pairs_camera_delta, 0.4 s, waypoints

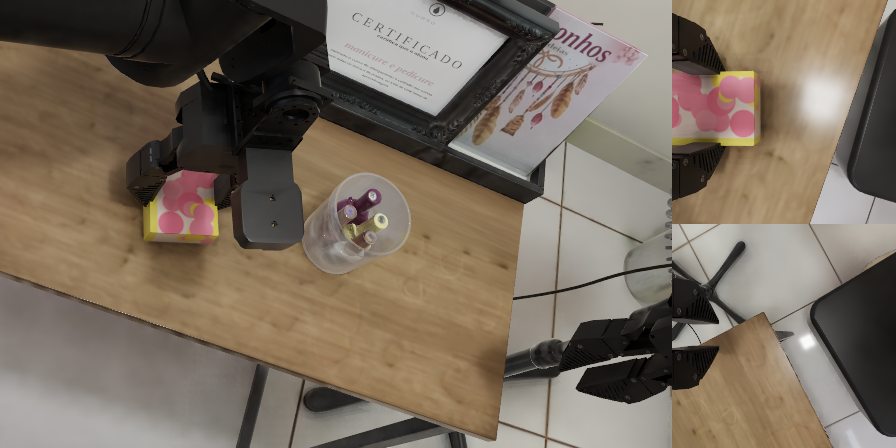R 234 136 739, -44 31 84, -68 -72 -8, 21. L -150 -29 759, -43 32 84, -90 -5 -44, 60. Camera 715, 43 -32 -84

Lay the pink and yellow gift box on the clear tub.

R: position x=+0 y=+0 z=+1 rotation rx=+0.0 ry=+0.0 rz=+0.1 grip=-1 | L: position x=+9 y=-3 z=-13 rotation rx=-0.4 ry=+0.2 rz=+0.3 grip=-16
